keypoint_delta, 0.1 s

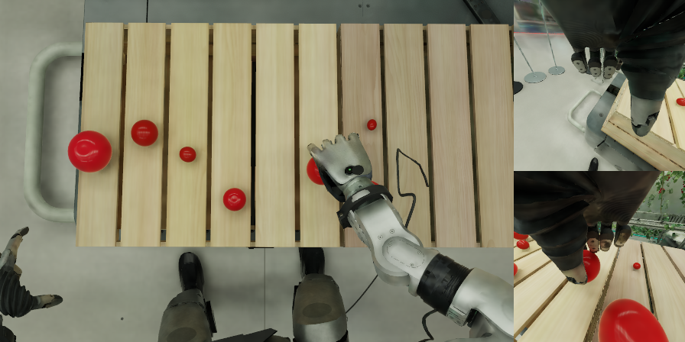R 111 776 96, -1 100 -3, 39 -3 -92, 42, tips -9 -78 136, -11 -137 139, 3 -89 86, 15 -87 85, 32 -94 83. L -307 730 -57, 42 90 8, -47 13 87, 93, tips -9 50 135, -13 165 126, 9 88 86, 22 90 84, 38 96 78. Camera 1105, 1 99 12, 100 -1 0

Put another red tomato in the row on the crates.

R503499473515499464482502542i500500500 L500500500500500500500500500
